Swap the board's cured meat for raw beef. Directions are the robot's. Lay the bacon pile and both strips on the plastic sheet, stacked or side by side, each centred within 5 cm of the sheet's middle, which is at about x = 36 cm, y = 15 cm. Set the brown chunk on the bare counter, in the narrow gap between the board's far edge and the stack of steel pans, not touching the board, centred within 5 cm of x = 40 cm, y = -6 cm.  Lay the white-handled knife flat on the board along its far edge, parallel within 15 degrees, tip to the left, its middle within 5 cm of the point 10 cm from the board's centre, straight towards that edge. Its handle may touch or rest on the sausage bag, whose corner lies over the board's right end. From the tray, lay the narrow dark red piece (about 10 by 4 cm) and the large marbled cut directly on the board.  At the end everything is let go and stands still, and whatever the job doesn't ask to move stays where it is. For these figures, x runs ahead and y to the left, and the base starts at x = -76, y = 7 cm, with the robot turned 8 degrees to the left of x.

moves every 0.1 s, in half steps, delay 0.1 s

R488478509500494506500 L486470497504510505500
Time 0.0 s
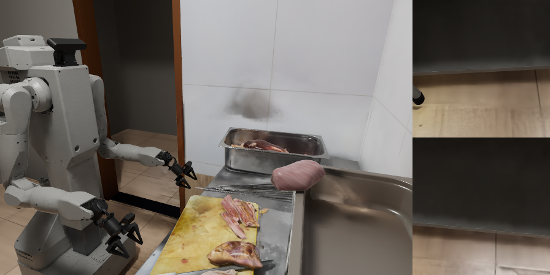C520 R429688445573559466467487407089e288661505 L478695582575562478462513408089e335661631 E500533

R481456516503488512500 L470442499508518510500
R475438512501486513500 L467418502511522506500
R474438510499488513500 L468420506511522506500
R473440513500488515500 L465424505512522508500
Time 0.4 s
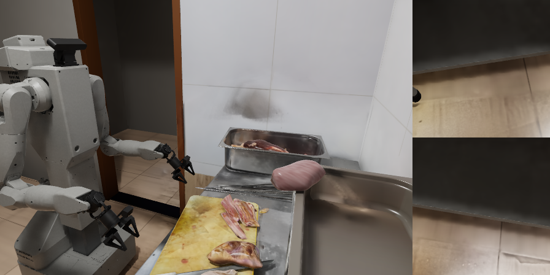C520 R424679448570566472475486404089e285660499 L473682581567568472449515415089e338659641 E500533

R468448513500486511500 L456438515513522510500
R484464508501490508500 L476456505507514508500e624394709
R481458501499492513500e457392244 L473448508513516510500e658358730
R477446507500488517500e472372217 L464430506516522513500e688330740
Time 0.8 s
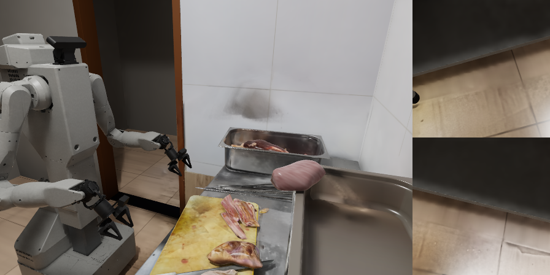C520 R420673453568570479483488402089e279654484 L468674580562571467441515421089e346652657 E500533

R468426506500484522500e482346204 L454406508519528516500e709296740
R453410512500480528500e489310197 L441382513523534519500e724252738
R438396518500478532500e498272195 L426364519527540524500e730208732
R437410510498482533500e499278225 L430380530527534524500e709216708
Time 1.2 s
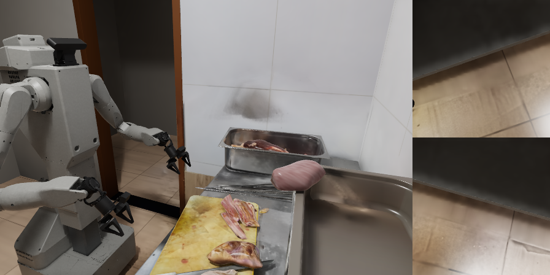C520 R421668455568571483488489401089e277646465 L467667575559572462434515426089e359642672 E500533

R425408511500480537500e503262236 L420370538532538526500e705192696
R423424502499484535500e503274269 L424392547531530524500e679208674
R415418503498482538500e504268283 L416380555534534527500e671192660
R420430493496486534500e504286314 L426398564531528524500e646214640
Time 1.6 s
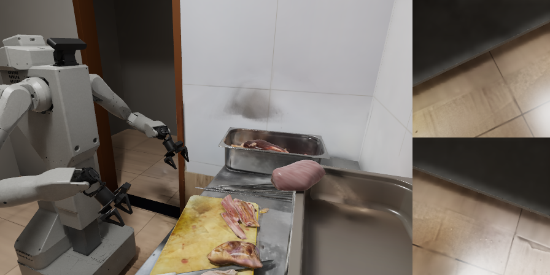C520 R419661460565575489496489401089e279633446 L463658571552575458426515435089e373628683 E500533

R416422495497484536500e506282330 L422384570534530525500e637198629
R414414495498484538500e510276341 L420372575536532526500e630178616
R427424488497488531500e509302370 L429388576531526524500e604208601
R427416490497486531500e510304384 L421374577532528526500e599186592
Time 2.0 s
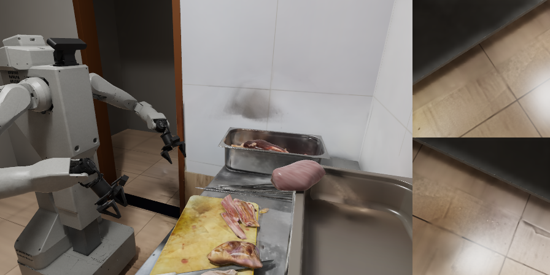C520 R414654463558581495505490401089e280616431 L459650569545578458419516444089e385612690 E500533

R438430484497490525500e505332410 L427388581532524526500e581208584
R451442481497494519500e504360429 L435398586529518523500e564230580
R462456481496498512500e500384446 L444408593526514522500e550248577
R463444487497494514500e502390452 L434388595529518525500e548220573
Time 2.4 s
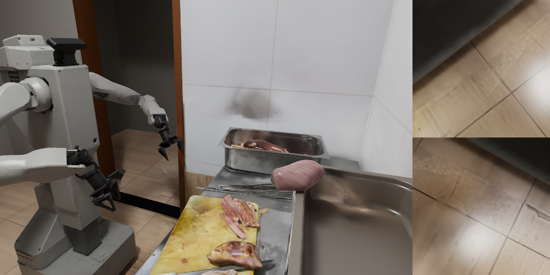C520 R408649464551586497510491401089e282601421 L455645567540581457415516451089e393602691 E500533

R474450489497496510500e503410464 L441396595527514524500e536240570
R484458487498498505500e502430473 L445404595524512523500e527260567
R481448495499494509500e507424474 L434382595527518526500e527224562
R489456494498494505500e505440481 L439390595525514525500e517242560
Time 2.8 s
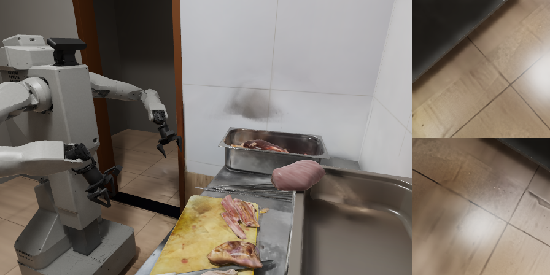C520 R404644464546589499514492401089e283590417 L453641567537583458412517456089e397593693 E500533

R498464494e507454484 L445396595522512523500e510258558
R502472493e504468490 L448404596522508523500e501274558
R494460500500494504500 L439382595520514524500e492256561
R506488493499500498500 L457416597519504520500e492286555
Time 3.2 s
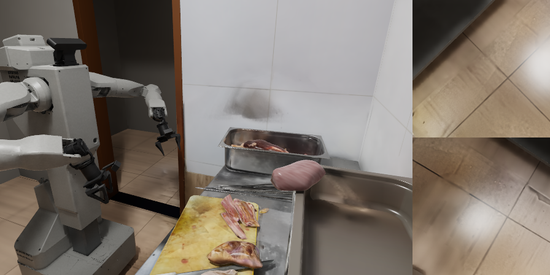C520 R402641465544590500517492402089e284582415 L450638567534585459410517460089e401584693 E500533

R499470498499498503500 L447392594520510524500e488274552
R486450508501492508500 L438378589516518524500e477276556
R496480501501498502500e509438494 L455418587517506521500e484312545
R499462498501496502500e509432494 L448408581515512522500e477314546
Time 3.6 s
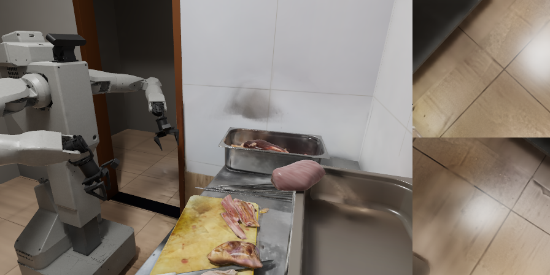C520 R400639467540592502520493402089e284575414 L448629569531587461408516464089e402571694 E500533

R504460494 L449430576518510523500e482328537
R497440499500494504500 L439414567513520523500e475330540
R496458500 L447426562514516520500e482344531
R498472501 L456446556516514519500e489362522
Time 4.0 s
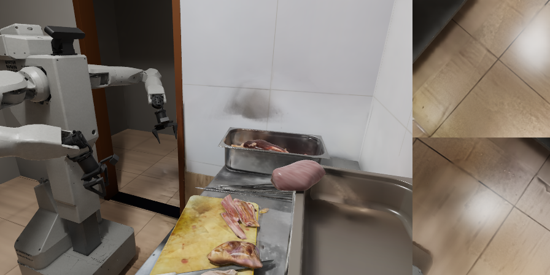C520 R399633467537593504524494403089e285566414 L445621572525589463406513468089e402556696 E500533

R490462506500494506500 L447440547512522519500e485372521
R488468509500494506500e510430498 L455456539516518518500e492390512
R486452508501494508500e511420496 L452442530508524514500e490398513
R499452503 L465454520509520512500e499414503
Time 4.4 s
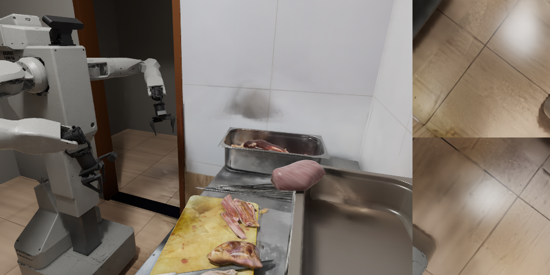C520 R393633470531595506528498404089e286556414 L438614577515593465403507477089e402541697 E500533

R515454494 L483464511513510506500
R499456503499494503500 L485448500503512503500
R488468509500494506500 L481460497504510505500
R494480502e513436501 L493474498511502500500e517444483
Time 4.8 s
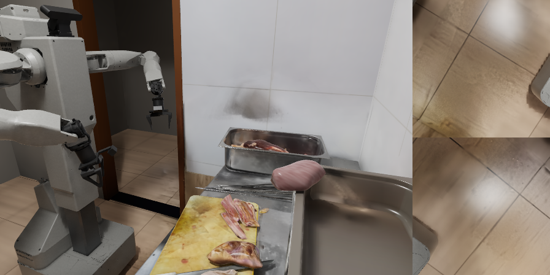C520 R394626470529595507531498405089e288546414 L434607577508594466401503486089e402531697 E500533

R493460505501494504500e513424501 L485460500508510503500e516432485
R501456502501494504500 L478462498512510508500e519430482
R504436500499494503500 L481442497507514506500e514424486
R500456500500496504500 L485456495508510503500e517428483
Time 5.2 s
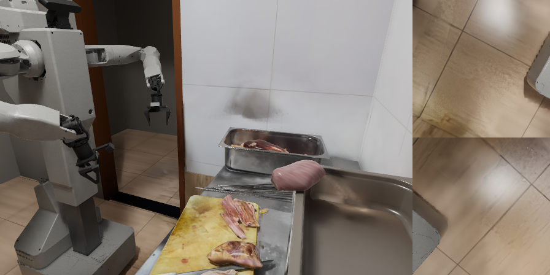C520 R392622471526596509534499406089e290537413 L432602578502595469400500492089e403523696 E500533

R498472501 L492472497511502500500e520436479
R501484502 L493488498509498501500e517454483
R500490500 L491492499508498503500e510468487
R502486499e497492503 L493490498505500502500
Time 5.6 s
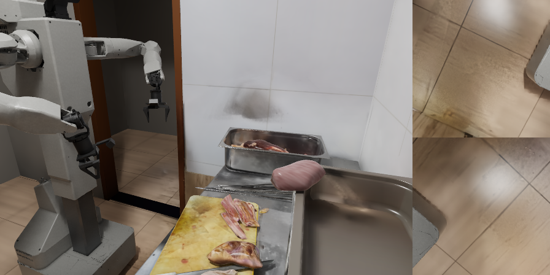C520 R391619472524597509535500406089e291531414 L431599578503596472400501494089e405516694 E500533

R504490499e494504502 L496494500
R495506498
R489512500
R506494498
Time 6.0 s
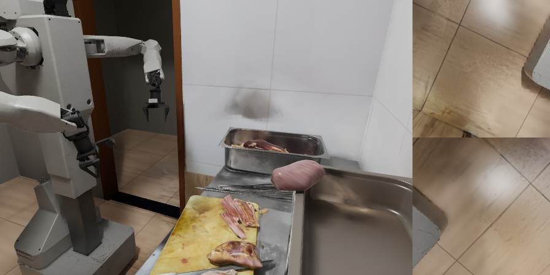C520 R390620473523597510536501407089e291530414 L431598578503596472400501494089e405515694 E500533

R509490496
R504496499
hold
hold
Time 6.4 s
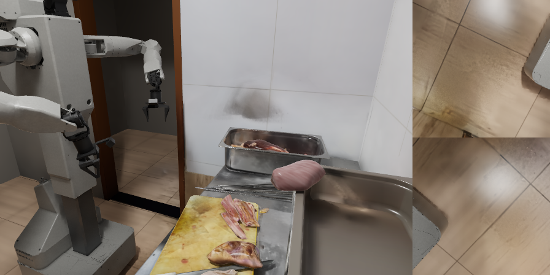C520 R391619473524597510535501406089e291530414 L431598578503596472400501494089e405515694 E500533

hold
R500496500
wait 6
L500496500500500500500e503484497
Le504472494
R502494499 L497494499e507462491
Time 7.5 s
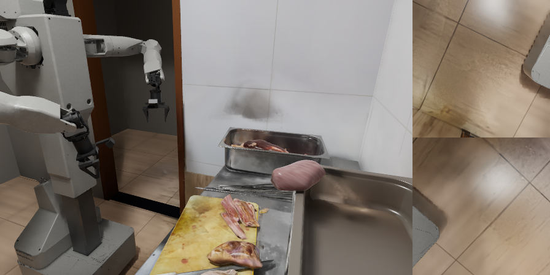C520 R392619471524597509535500406089e291529414 L430599578502596473400500494089e405513693 E500533

R501490504 L499490498e506458489
R501494502 L500494500e506458489
Le507460486
Le507462486
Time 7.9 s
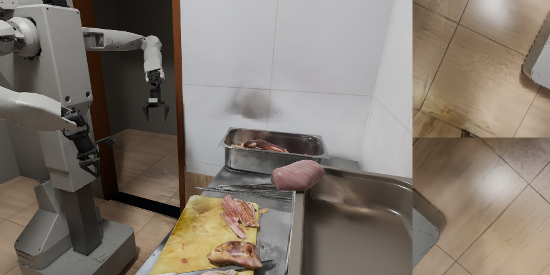C520 R392617472524597509535500406089e293523415 L431598578502596473400500494089e406507692 E500533

R499504503 L497504499e509462484
L499504498e509464484
R500504500 L498506501e507466484
R498506501 L498506501e506470487
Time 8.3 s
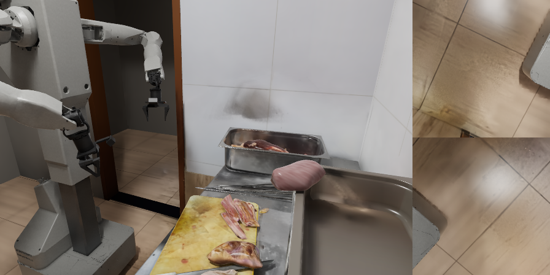C520 R392617472524597510535500406089e296517417 L431597578502596473400500494089e408501690 E500533

R498506501 L498506501e506474487
R500510500 L502510499e507476484
R498510501 L500510500e507474484
R498504501 L496504500e506474487
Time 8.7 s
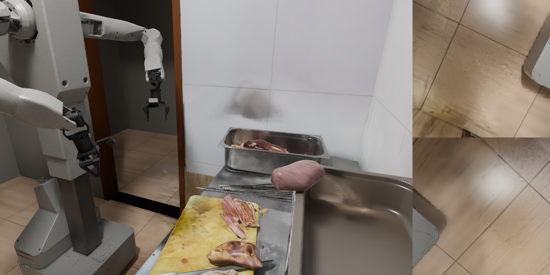C520 R392618472524597509535501406089e298512418 L431598578502596473400500494089e408497688 E500533

R502500499 Le503480490
R501506497 L503506501
R498506501 L499508503
R496506501 L500506500
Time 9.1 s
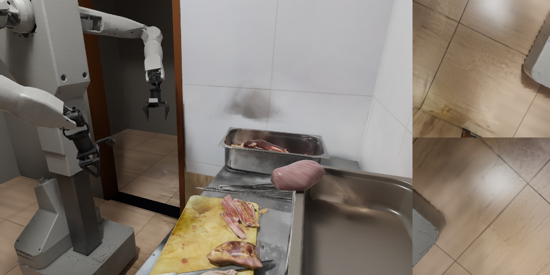C520 R392617471524597509535500406089e299510419 L431598578502596473400500494089e409495687 E500533

R498508501 L501504497
R500506500 L500504500
hold
hold
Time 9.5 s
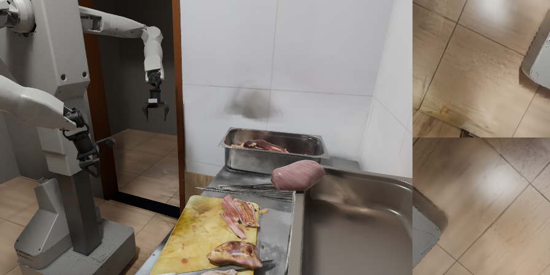C520 R392618472524597510535501406089e299510419 L430598578501596473400500494089e409495687 E500533

hold
hold
E535649
E535649
